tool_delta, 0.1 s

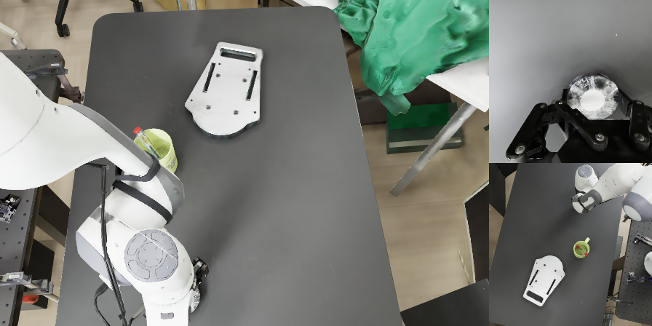R -116 901 137, -1 100 0, 66 0 75, 72. Camera 910, 1 90 44, 100 -1 0

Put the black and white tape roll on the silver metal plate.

R500499493500500500460
